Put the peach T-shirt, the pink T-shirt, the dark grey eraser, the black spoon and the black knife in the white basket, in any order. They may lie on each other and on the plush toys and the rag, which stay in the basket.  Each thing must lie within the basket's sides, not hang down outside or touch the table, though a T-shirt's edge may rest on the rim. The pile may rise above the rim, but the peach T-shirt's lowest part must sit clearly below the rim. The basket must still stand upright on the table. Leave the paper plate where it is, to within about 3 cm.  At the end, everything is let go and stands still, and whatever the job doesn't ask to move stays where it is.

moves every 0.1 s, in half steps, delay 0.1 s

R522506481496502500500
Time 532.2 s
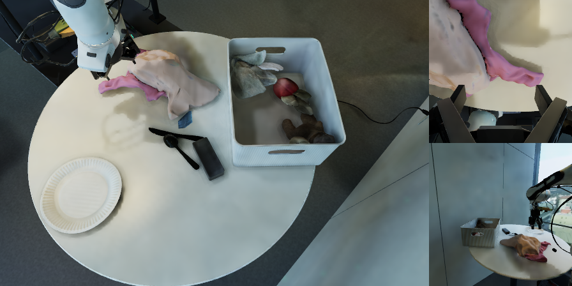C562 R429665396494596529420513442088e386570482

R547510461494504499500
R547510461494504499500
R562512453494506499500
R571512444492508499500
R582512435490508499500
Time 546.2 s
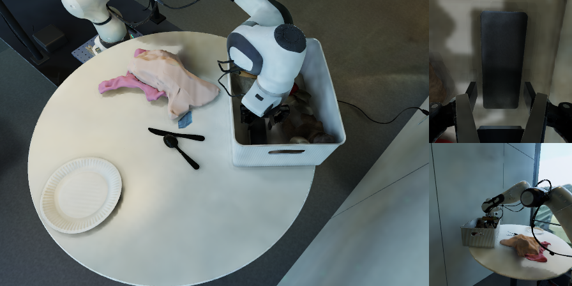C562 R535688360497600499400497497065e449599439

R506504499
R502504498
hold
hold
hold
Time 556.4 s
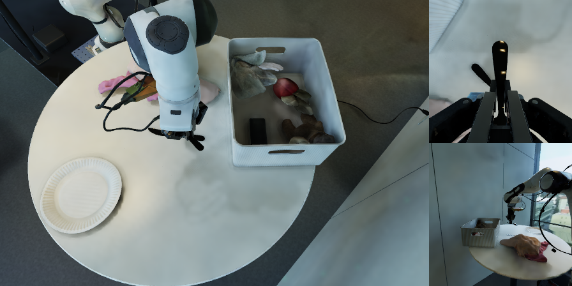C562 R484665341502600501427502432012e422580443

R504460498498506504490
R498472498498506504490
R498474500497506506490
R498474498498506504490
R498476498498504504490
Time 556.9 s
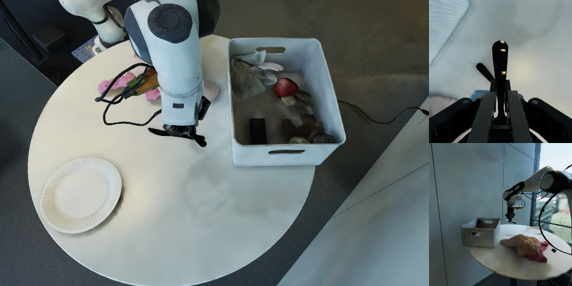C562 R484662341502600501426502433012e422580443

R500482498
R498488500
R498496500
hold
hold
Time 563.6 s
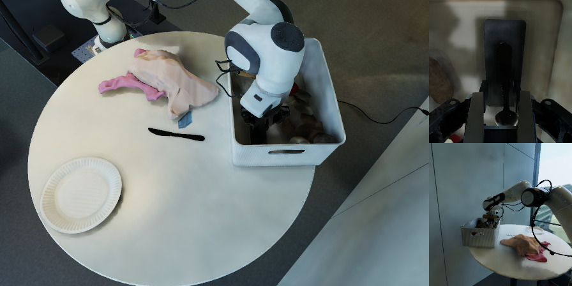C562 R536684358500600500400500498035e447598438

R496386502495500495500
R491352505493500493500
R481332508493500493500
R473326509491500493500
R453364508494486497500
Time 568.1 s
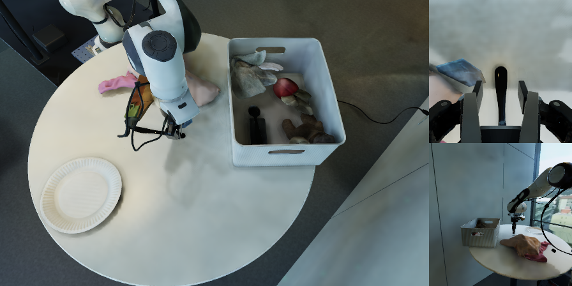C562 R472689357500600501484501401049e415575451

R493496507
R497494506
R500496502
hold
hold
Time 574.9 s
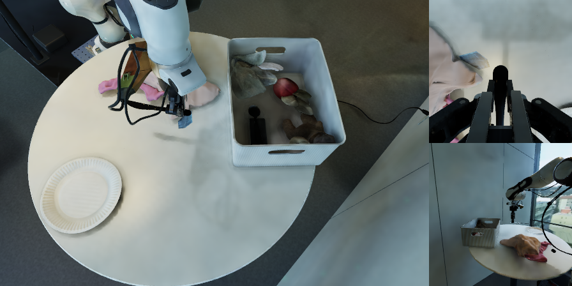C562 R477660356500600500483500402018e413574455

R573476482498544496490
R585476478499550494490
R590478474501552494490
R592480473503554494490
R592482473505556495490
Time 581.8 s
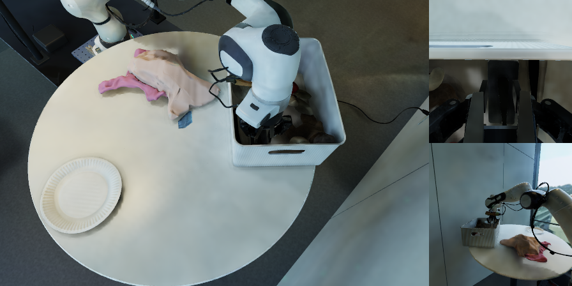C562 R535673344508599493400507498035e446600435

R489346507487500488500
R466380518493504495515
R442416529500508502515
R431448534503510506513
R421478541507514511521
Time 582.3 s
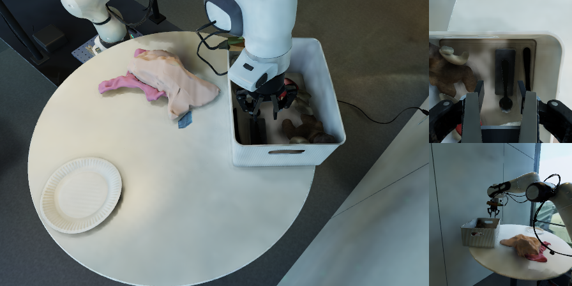C562 R530649347513599490401512498050e439590441

R414494546507518513517
R409504550509518513515
R407512551508518515523
R405514553508518515516
R405516551507520513515
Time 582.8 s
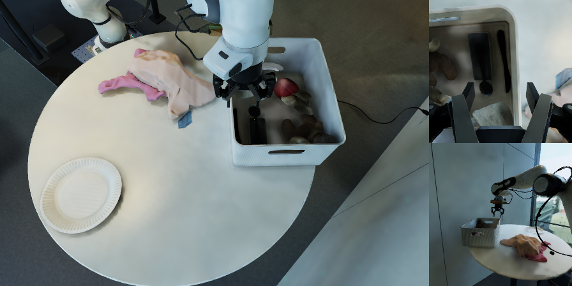C562 R515649355505600497400505507078e431583446

R409522552505518511510
R409528552501518508500
R413532550499516508500
R418538545496516503500
R423544541494516501500
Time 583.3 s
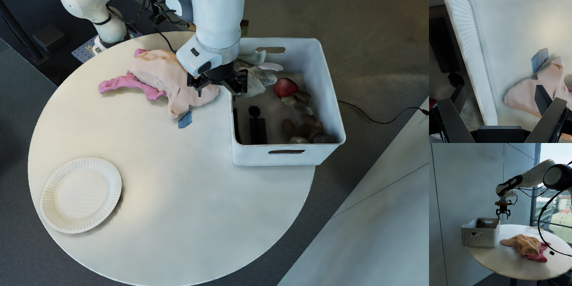C562 R499655364500600504401499515088e422577453

R425546537492516501500
R427548538490514501500
R429550536490514501500
R431548536490514499500
R431550534490514499500
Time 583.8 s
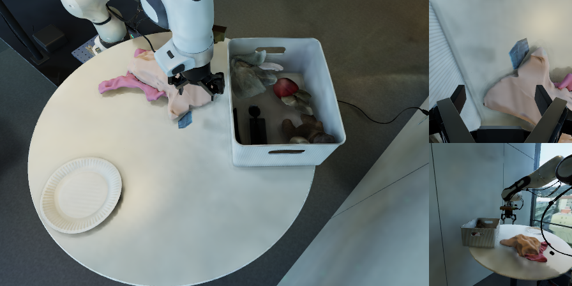C562 R485666373499600505402498522088e411572459

R434548530488516499500
R439544525488516499500
R454530515488512499500
R465526506488512499500
R476522497488510499500
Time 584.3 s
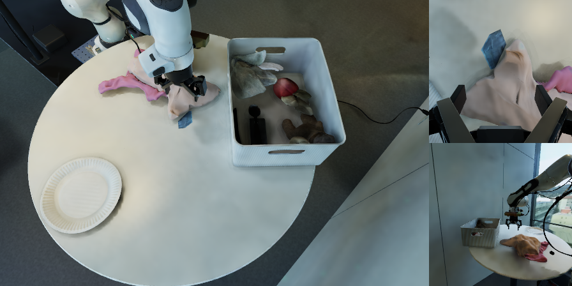C562 R474676380499600505404498528088e404570464

R481522492488510499500
R485520488490508501500
R488514484490508501500
R492508483490508501500
R494504481488508501500
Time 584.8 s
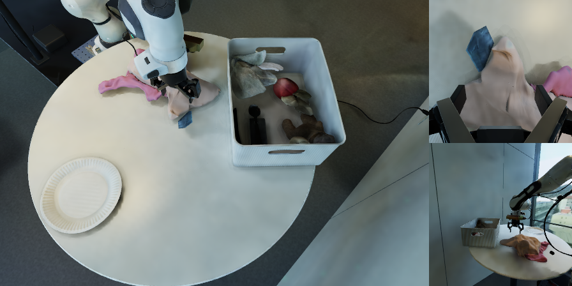C562 R471682383500600505405498531088e402570465

R494504479488506501500
R494502479488506501500
R494502479488506501500
R497496477490506501500
R499490476490506499500
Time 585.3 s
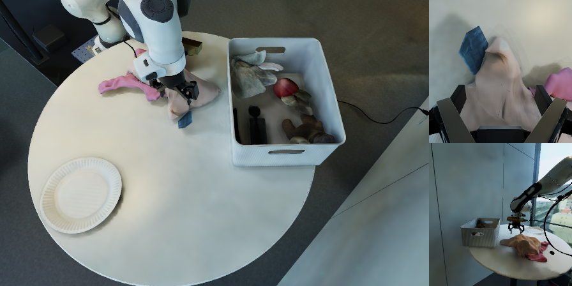C562 R470685384499600505405498532088e401570465

R501486474490504499500
R503486474488504499500
R505486476490504499500
R505486476490504501500
R502488480492504501500
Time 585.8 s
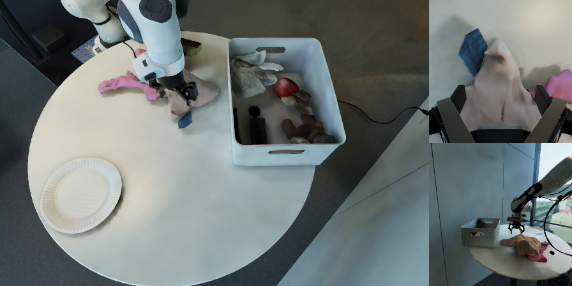C562 R469685382500600503406499533088e401570466

R504490486494502501500
R503494490
R503496494
R502498496
hold
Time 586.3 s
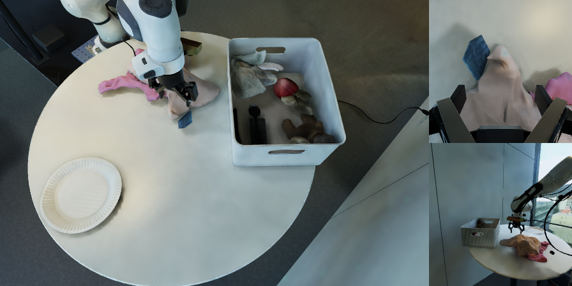C562 R470684381500600500406500534088e401570466

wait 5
R500520500
R500536500
R500552500
R500562498
R500566500
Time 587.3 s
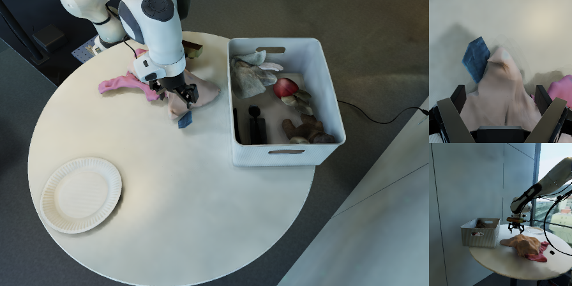C562 R470688380499600500406499534088e403570465

R500568502
R502552504
R502538504
R501524506500502496460
R501520506500502496460
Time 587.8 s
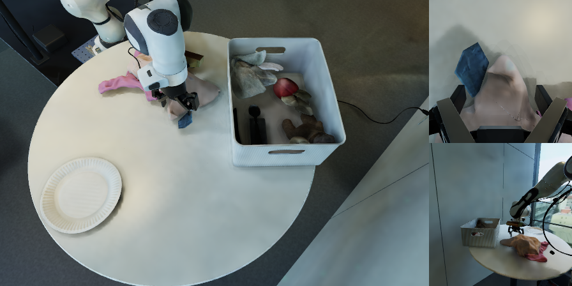C562 R470694379498600499406498534086e407571462

R501518508500500496460
R501516508500500496460
R501514508502502496460
R501514508502500496460
R501514508502500496460
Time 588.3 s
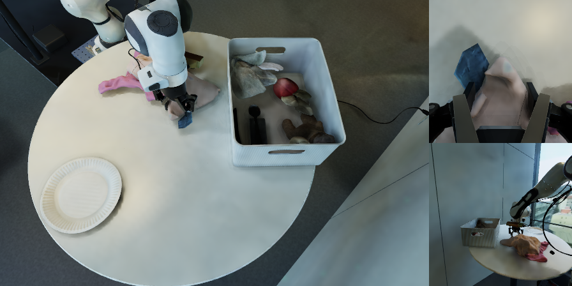C562 R470695379498600499406499534066e407571462

R501512508
R501512508502500496460
R501512508502498498460
R501512510502498498460
R501512510502498498460
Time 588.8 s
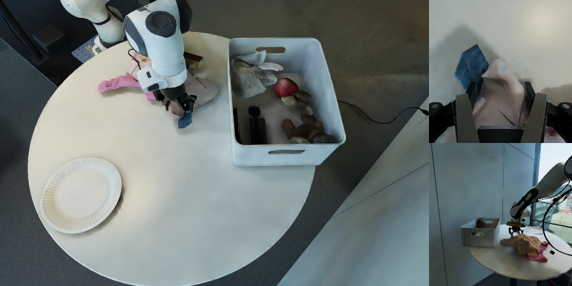C562 R470695379499600499406499535062e407571462

R501512510502498498460
R501512510
R501512510
R501512510
R501512510
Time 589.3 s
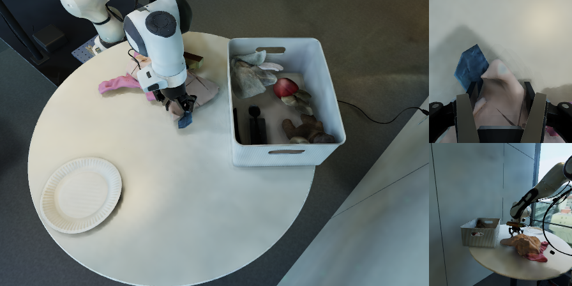C562 R470695379499600499406499535061e406571462

R502482516
R501452524
R502422532
R501396540502498498460
R499380544500498500460
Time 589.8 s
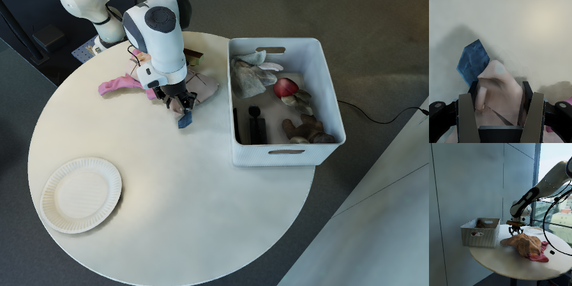C562 R470690381500600500406500534056e403570465

R495370544500500500460
R490358551500500502460
R487350557500500502460
R487340561498500504460
R484332565
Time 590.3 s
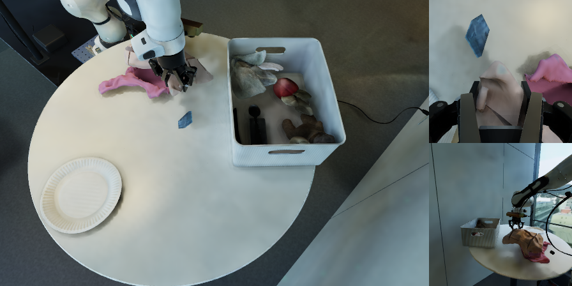C562 R471669390501600501406501534055e393570474

R487328561
R489326557
R495324544
R500324532
R510324519
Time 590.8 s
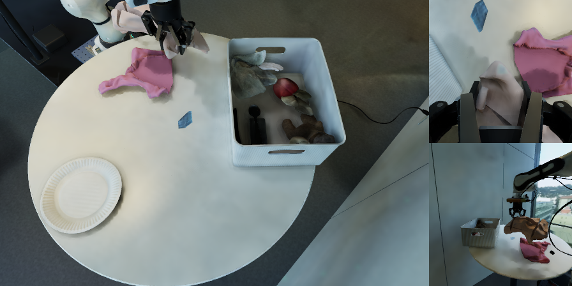C562 R471640400501600499406501533055e384571482

R517326510
R522342505
R524360501
R520406498506504503490
R516444498506504503490
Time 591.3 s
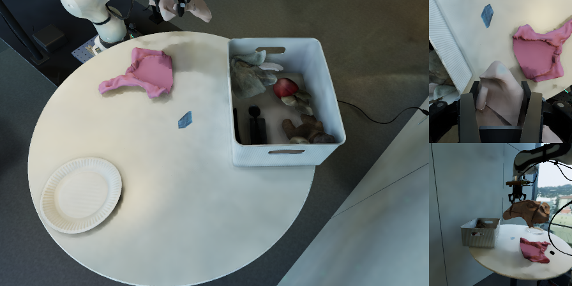C562 R474614401502600497406502533055e386570482

R510470499505502505490
R504482500505502505490
R502482504506502503490
R499482506
R499482506
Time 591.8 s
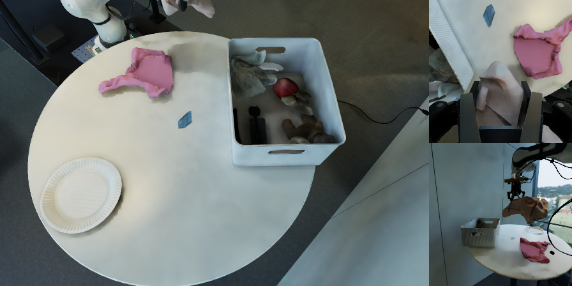C562 R475612401500600499406500533055e389570479

R500486504
R500494502
hold
R498504498
R498504498
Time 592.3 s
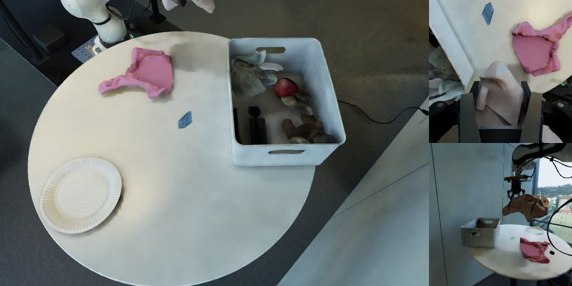C562 R475610401500600500406500534055e390570479

hold
hold
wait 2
R516500500498488500490
R530500500498478500490
R551500496496464500490
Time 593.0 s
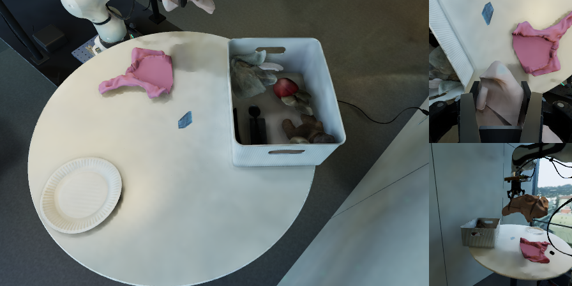C562 R476610402500600500405500532055e391570478

R566500490496454500490
R577500483496448500490
R583500480496444498490
R585500478494442497490
R585498478494442497490
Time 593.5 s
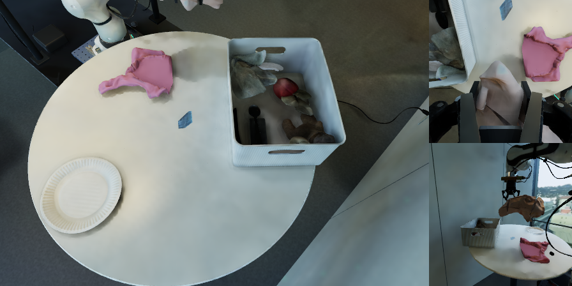C562 R488611402500600500400500503055e397569474

R585498480494442497490
R585496482494444497490
R583496480496442498490
R583496480496442498490
R581498479494442497490
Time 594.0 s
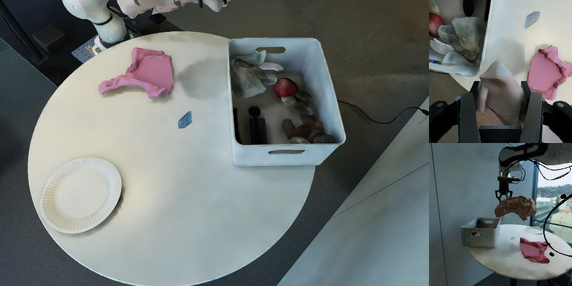C562 R501611401501600499405501470055e406570469

R579498479494442497490
R579500481494442497490
R577500481494442497490
R577500479494442497490
R575500479495442495490
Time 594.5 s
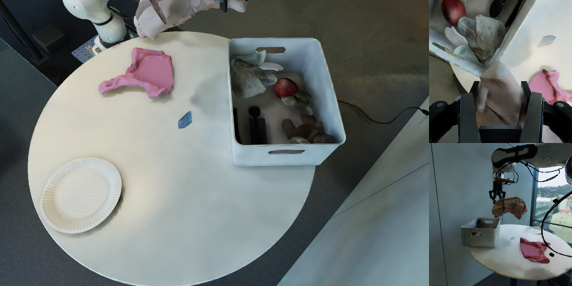C562 R514612400502600498420501440055e415572464

R575500479495442495490
R573502478495442495490
R585504478491446493490
R597508477487448490490
R585506480487460490490
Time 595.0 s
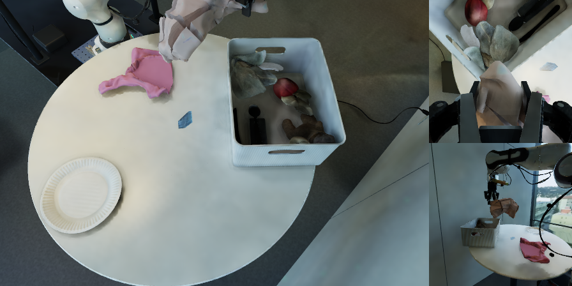C562 R527613399506600497444501417054e424575461

R587508478487460490490
R589508476483458490490
R574504475485464490490
R579508475483462490490
R582510473481458490490
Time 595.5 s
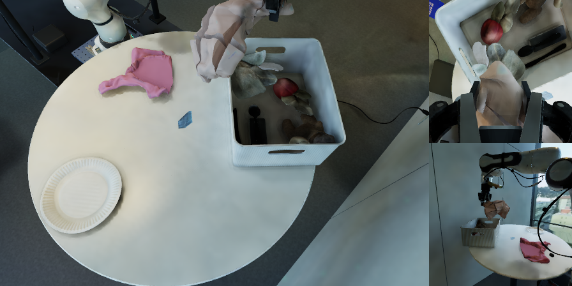C562 R541616398512599494462499407054e431578458

R568508474483466490490
R566510474483466492490
R560508473483468492490
R557506475483468492490
R547504475485472492490
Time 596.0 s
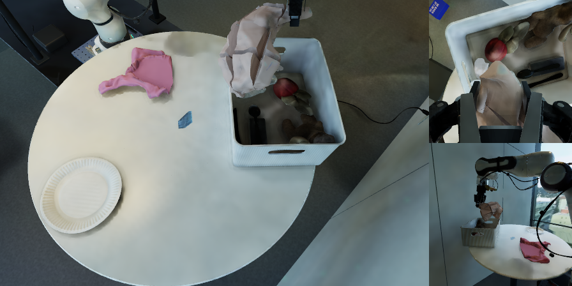C562 R552619398519598491480495402054e436581457

R541502477485476494490
R535500476487478494490
R533498478487480494490
R531498477487482494490
R529500477489484495490
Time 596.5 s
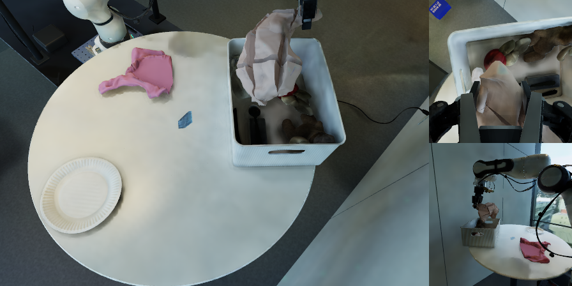C562 R558621397523597490491492401054e438583456

R527500477489484495490
R527500477489484495490
R523498479489486495490
R517496480490488497490
R511494479490490497490
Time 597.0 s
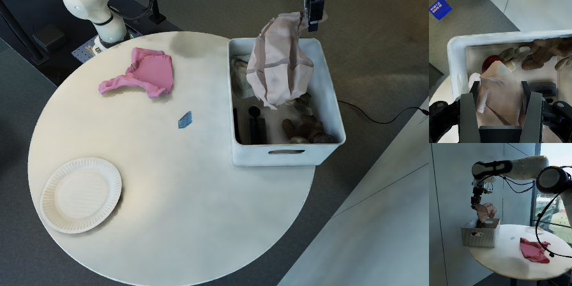C562 R561622397525596489496490401054e439584455

R509492479492492497490
R506492481492494497490
R506494481492494497490
R504496482492496499490
R504498486494498499490
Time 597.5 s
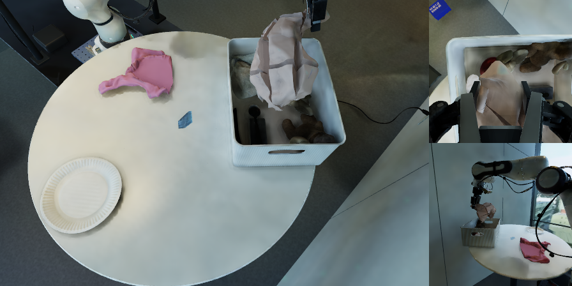C562 R562621395526596488498488401054e440584455

R501500492
hold
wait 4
R488528503505498509490
R473556505508496517490
R471558505508496517490
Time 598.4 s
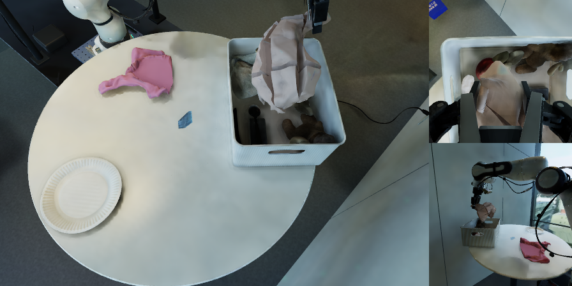C562 R562623394525596487500487401054e440585454

R467572506512494522490
R461580509513492526490
R460578513513492526490
R474582513512496522490
R489584511508498515490
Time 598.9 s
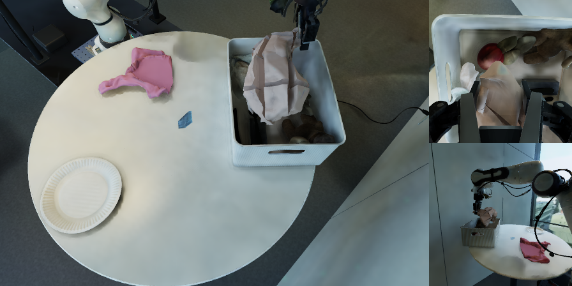C562 R558637394513599493505492400054e443587452

R505586511507502511490
R515586510507502509490
R515562508503504504490
R520552504502506500490
R522542505500508498490
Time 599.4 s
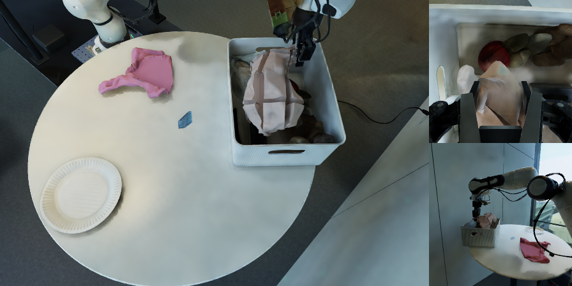C562 R560651394508600496506496400054e448591450

R519538506500510498490
R513528508500510498490
R511526509500510500490
R509524509502510500490
R509524509502508500490
